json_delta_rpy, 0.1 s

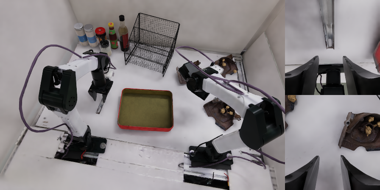R 275 -255 132, 43 -59 -68, -70 -70 16, 41. L 229 267 67, -12 2 -99, -16 -99 0, 45. Camera -171 22 826, 50 3 -86, 8 -100 2

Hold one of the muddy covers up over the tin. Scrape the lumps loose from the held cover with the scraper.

{"right": {"position": {"x": -2.7, "y": -10.8, "z": -5.6}, "rotation": {"roll": -1.7, "pitch": -1.1, "yaw": -2.1}, "grip": 0.43}, "left": {"position": {"x": 0.5, "y": 0.0, "z": -0.1}, "rotation": {"roll": 0.0, "pitch": 0.0, "yaw": 0.2}, "grip": 0.47}}
